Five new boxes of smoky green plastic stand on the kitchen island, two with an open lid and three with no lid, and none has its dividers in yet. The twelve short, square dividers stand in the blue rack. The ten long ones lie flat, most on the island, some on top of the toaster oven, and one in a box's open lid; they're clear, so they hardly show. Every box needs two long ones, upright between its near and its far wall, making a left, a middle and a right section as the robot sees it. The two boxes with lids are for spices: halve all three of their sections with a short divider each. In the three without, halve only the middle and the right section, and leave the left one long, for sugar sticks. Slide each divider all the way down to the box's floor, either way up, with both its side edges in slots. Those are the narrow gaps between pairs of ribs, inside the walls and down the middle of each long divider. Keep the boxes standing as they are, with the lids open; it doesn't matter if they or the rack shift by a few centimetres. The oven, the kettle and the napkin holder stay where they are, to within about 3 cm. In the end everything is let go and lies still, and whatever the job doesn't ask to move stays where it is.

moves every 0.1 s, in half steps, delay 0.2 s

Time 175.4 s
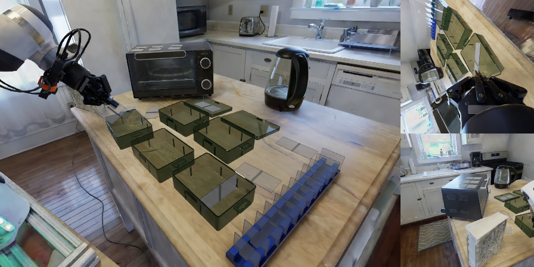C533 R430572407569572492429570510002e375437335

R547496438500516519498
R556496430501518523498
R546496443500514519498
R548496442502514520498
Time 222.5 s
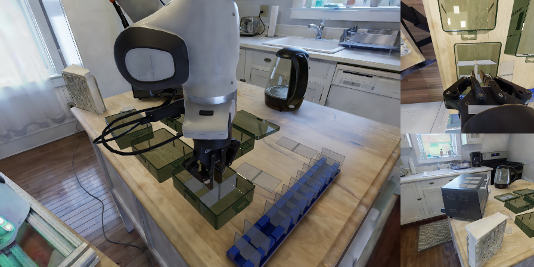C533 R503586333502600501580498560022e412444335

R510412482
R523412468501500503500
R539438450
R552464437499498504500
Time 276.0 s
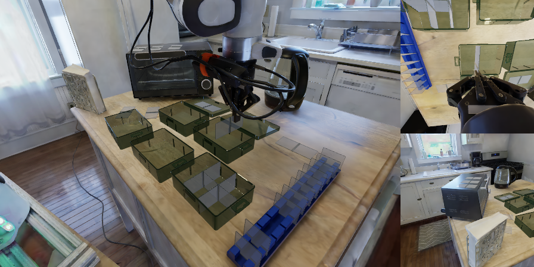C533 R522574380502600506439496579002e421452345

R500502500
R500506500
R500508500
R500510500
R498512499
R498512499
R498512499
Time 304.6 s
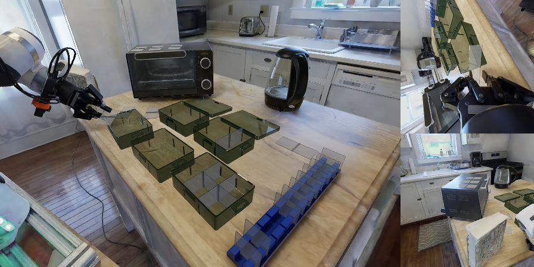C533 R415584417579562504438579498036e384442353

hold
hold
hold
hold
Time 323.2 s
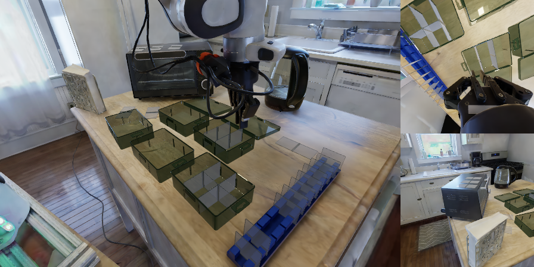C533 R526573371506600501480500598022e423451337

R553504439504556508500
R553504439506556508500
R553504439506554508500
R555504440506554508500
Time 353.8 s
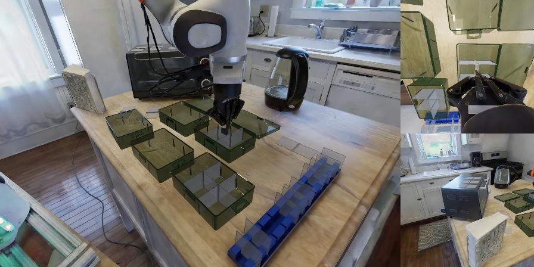C533 R515585382500600500578500563002e422454348

R502510501
R502506501501498498520
R502504501501498498520
R503502499501500498517
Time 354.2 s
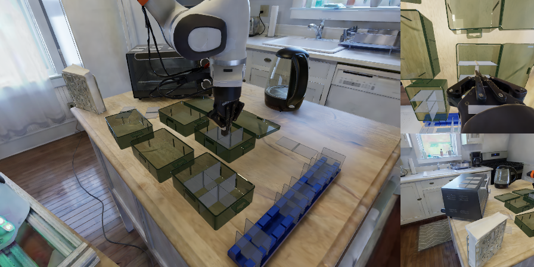C533 R515587382500600500578500563004e422454348

R503502499501500498509
hold
hold
hold
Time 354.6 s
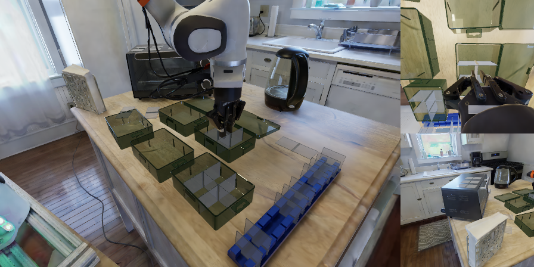C533 R515587382500600501577499563022e423454348

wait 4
R496488499
R496474499
R499440497
R499408496
R515402473
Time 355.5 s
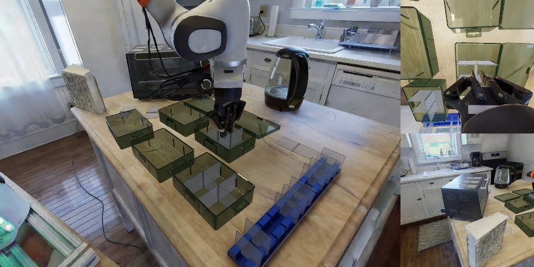C533 R516586382501600501577499563022e422454347

R530406451
R530432447
R540462435494498504500
R545484431492498504500
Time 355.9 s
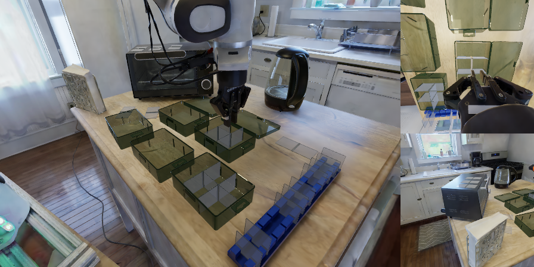C533 R520574379502600503578496563022e420451345

R556494425492498504500
R548500442492498504500
R554504442494498504500
R559504441494498504500
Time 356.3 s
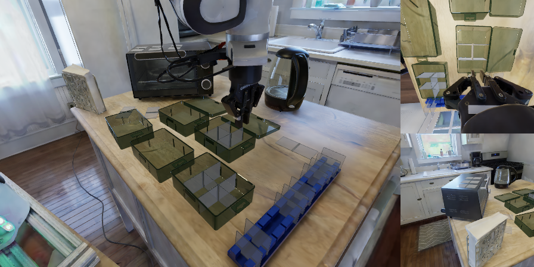C533 R526572369502600502577497563022e422452342

R568502434494498504500
R555500446496500505500
R558502445496500505500
R560502446496498505500
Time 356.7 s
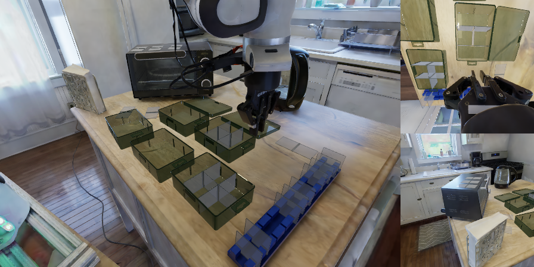C533 R534573360503600501577497564022e427455341

R566502437496498505500
R554500450496498505500
R557500447496500505500
R560500444496500505500
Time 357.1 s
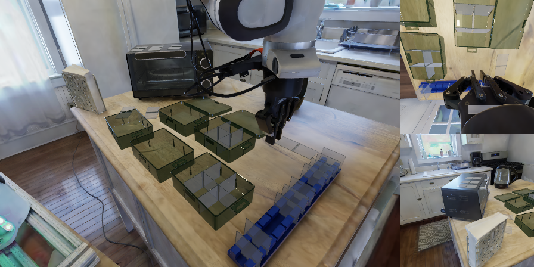C533 R542574352502600501576498565022e432459339

R565500443496498505500
R556500449
R552502456
R543502464
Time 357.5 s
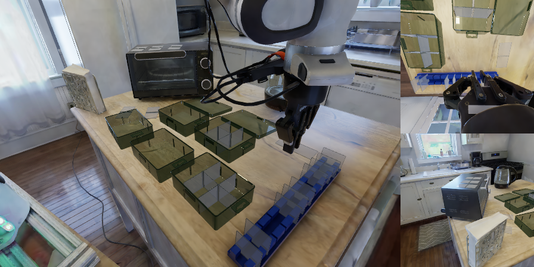C533 R550574344502600501576498565022e437464338

R539500471
R531498474
R528498479
R523496482
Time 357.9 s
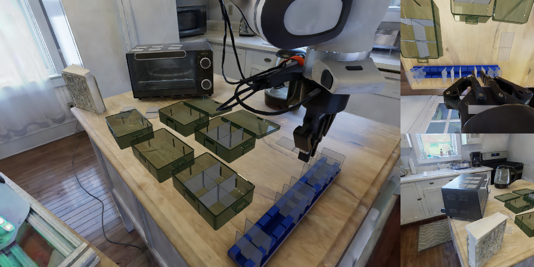C533 R555575339502600501576498565022e441468336

R520496483
R518496483
R518496483
R516494484
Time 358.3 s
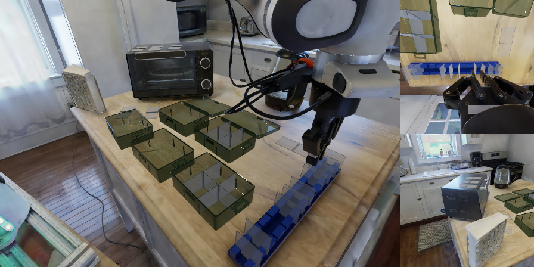C533 R558576336502600501576498565022e443470335

R510494489
R507494492
R504494495
R501492496
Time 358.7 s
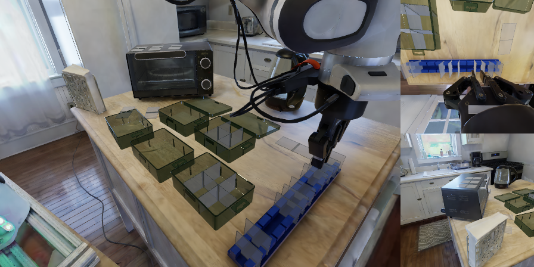C533 R560576335502600501576498565022e444472335

R501492496
R501492496
R503494497
R503496499
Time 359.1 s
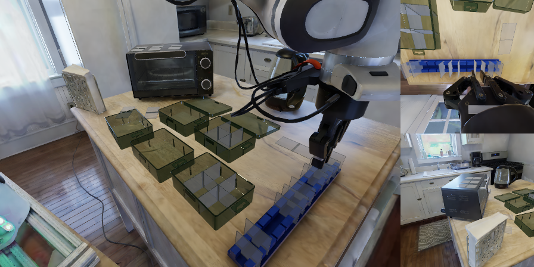C533 R560576335501600501576499565022e445472335

hold
hold
hold
hold
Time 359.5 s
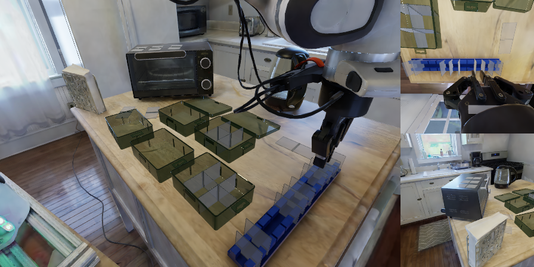C533 R560575334500600499575501566022e445473335

R499510497
R501522496
R501532498
R503536499
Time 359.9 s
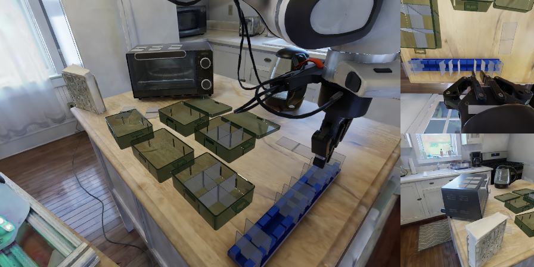C533 R560576334500600499575501566022e445474335

R507534498
R509524499
R511520499
R511518499
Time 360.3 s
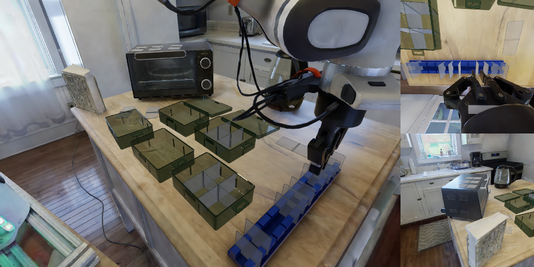C533 R559581334498600499576503565022e446476336

R511518499
R511520499
R510518501
R510514501501498496492
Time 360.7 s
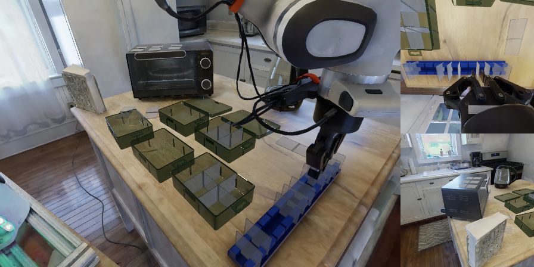C533 R559583334498600499576503565022e447477336

R510508501502498494492
R510504501502498494495
R510500501
R508500501
